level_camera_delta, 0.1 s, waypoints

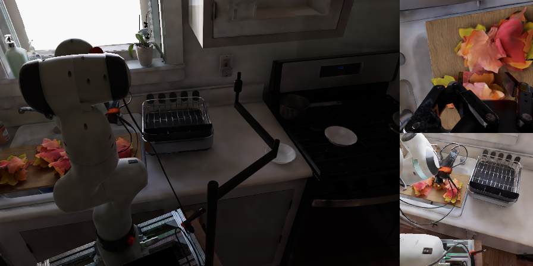R -385 799 990, 13 96 24, 11 23 -97, 67. Camera 936, 0 61 79, 100 -1 0

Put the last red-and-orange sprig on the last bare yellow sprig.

R465454484496535511520
